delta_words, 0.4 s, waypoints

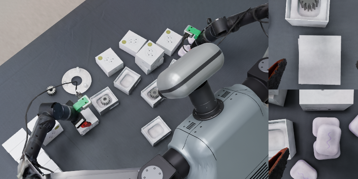R 265 1292 824, -32 92 21, 58 2 81, 92. L -216 1298 495, 34 90 26, 63 -1 -78, 91. Camera 1390, 0 90 43, 100 0 0

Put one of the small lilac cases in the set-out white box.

R right 5 away 18 tipaway 3 tipleft 1 L right 0 tipaway 0 close 1
